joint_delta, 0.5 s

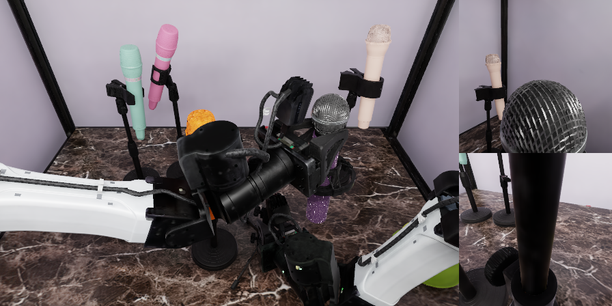R joints 74 101 27 57 46 11, 241 -83 109, 90 38 -20, 39 -92 1, 17. L joints -77 109 87 34 -22 1, 193 -154 386, 56 -81 19, -83 -56 7, 40. Camera -171 -21 648, 77 2 -64, 2 -100 -1

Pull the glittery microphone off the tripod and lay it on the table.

R502503495491486504483 L501489620346502498460
